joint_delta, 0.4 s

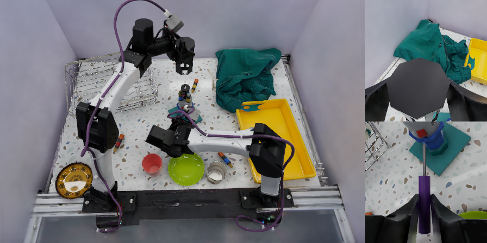R joints 70 107 80 -43 57 90, 258 38 133, 85 -12 -52, -33 -88 -34, 17. L joints -22 115 111 -8 39 8, 500 -9 328, 47 -87 -17, -88 -48 -1, 73. Camera -178 23 961, 49 -1 -87, -3 -100 0

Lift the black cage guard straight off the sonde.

R500500500500500500483 L488532463652323465460
